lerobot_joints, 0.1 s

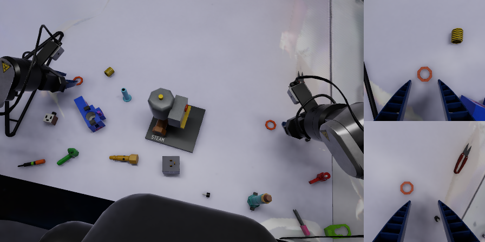R joints -41 -66 27 -107 119 -79 92, 469 -284 85, 42 7 -90, 57 -80 20, 49. L joints -21 64 0 -78 -106 -67 -63, 475 453 46, 50 -18 -85, -34 -94 0, 49. Camera 127 -17 776, 36 8 -93, 22 -98 0
{"right_j1.pos": -41.5, "right_j2.pos": -66.2, "right_j3.pos": 27.1, "right_j4.pos": -106.8, "right_j5.pos": 119.4, "right_j6.pos": -78.6, "right_j7.pos": 92.4, "right_grip.pos": 48, "left_j1.pos": -20.7, "left_j2.pos": 63.7, "left_j3.pos": 0.3, "left_j4.pos": -77.9, "left_j5.pos": -106.5, "left_j6.pos": -67.3, "left_j7.pos": -62.7, "left_grip.pos": 48}

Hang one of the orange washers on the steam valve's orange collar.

{"right_j1.pos": -49.1, "right_j2.pos": -64.8, "right_j3.pos": 34.8, "right_j4.pos": -100.5, "right_j5.pos": 115.2, "right_j6.pos": -78.8, "right_j7.pos": 92.6, "right_grip.pos": 48, "left_j1.pos": -22.7, "left_j2.pos": 62.9, "left_j3.pos": -1.2, "left_j4.pos": -75.7, "left_j5.pos": -107.1, "left_j6.pos": -67.7, "left_j7.pos": -62.3, "left_grip.pos": 48}
